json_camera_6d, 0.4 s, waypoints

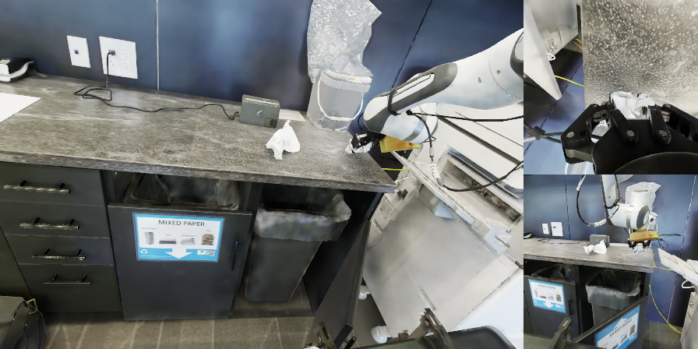R 362 -94 995, -22 43 87, -95 12 -29, 49. Camera 433, 19 -82 -53
{"arm": {"position": [0.362, -0.094, 0.995], "rotation": [0.235, 0.892, -0.385, -0.948, 0.123, -0.294], "gripper": 0.049}}

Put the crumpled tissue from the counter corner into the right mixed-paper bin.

{"arm": {"position": [0.371, -0.111, 0.945], "rotation": [0.219, 0.887, -0.407, -0.949, 0.096, -0.301], "gripper": 0.009}}
